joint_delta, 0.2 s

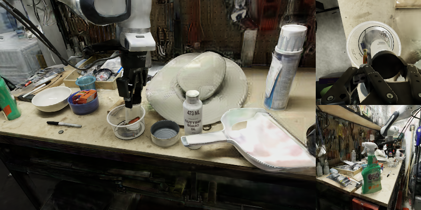R joints -14 27 -28 -98 12 112 52, 480 -379 96, -16 10 -98, 97 -15 -17, 50. Camera -25 -627 449, 79 27 -56, 27 -96 -8

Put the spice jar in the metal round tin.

R498498499519498475501460
